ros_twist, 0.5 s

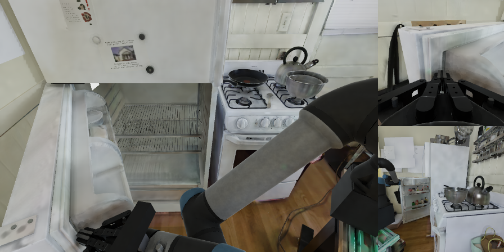R 574 671 160, 93 27 -25, 28 -96 0, 1. Camera 316 696 553, 45 -67 -59, -83 -56 0

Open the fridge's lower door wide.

twist: {linear: {x: 0.025, y: 0.049, z: 0.001}, angular: {x: 0.00, y: 0.00, z: 0.02}}
gripper: {position: 0.000}
